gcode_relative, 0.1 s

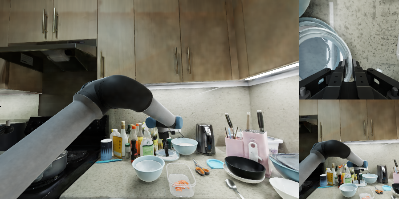R 800 85 69, 7 -12 -99, -87 -50 0, 12. Camera 62 -241 398, 85 53 7, 53 -85 -3

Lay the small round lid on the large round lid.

G91 G1 X4.7 Y0.7 Z-2.6 A0.5 B-0.4 C0.0 S0.0
